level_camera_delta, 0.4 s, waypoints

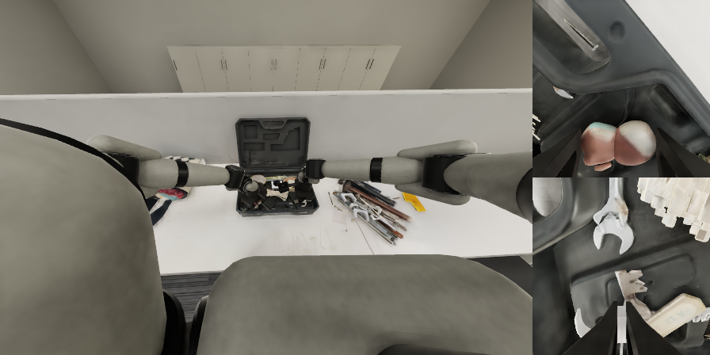R 162 565 415, 0 100 -1, -1 1 100, 6. L -41 567 400, 13 99 10, -64 16 -75, 51. Base. Camera 607, 0 71 71, 100 0 0

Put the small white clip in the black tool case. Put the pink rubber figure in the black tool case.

R498501500500500500494 L499500501500500500458 B500500500
